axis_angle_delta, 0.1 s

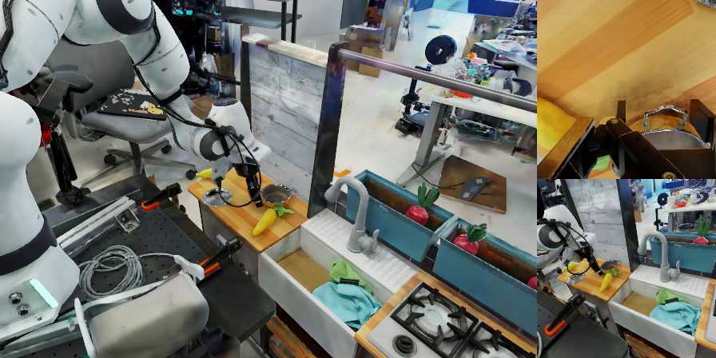R 599 123 20, 18 -14 -97, 52 85 -3, 58. Camera 67 -587 743, 51 63 -59, 78 -63 0

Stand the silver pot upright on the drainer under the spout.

position: 0.2 0.4 0.0; rotation: 0.54 -0.83 0.09 1.4; gripper: 5.8
